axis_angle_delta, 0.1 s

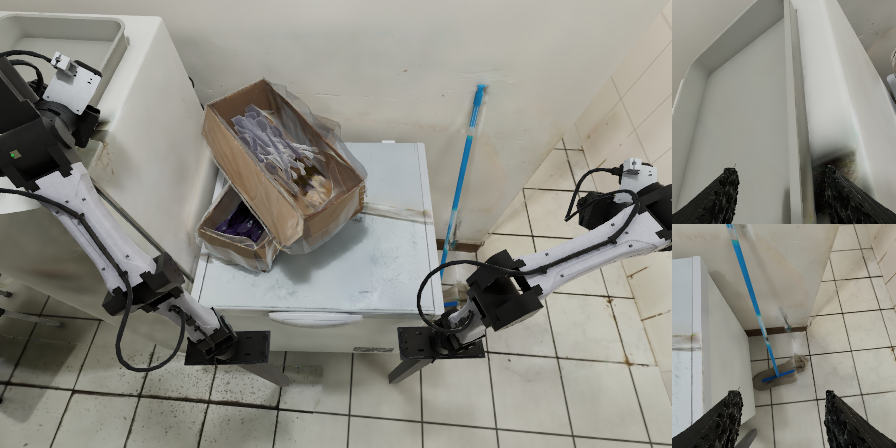R 198 -531 399, 68 -15 -72, -22 -98 -1, 48. L 345 458 564, 84 32 -44, -7 -74 -67, 49. Camera -164 -18 1021, 48 1 -88, -2 -100 -2

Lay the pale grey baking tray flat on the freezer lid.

right position: 0.0 0.0 0.0; gripper: 4.9
left position: 0.6 0.9 -1.8; rotation: -0.11 0.76 0.64 5.1; gripper: 4.3
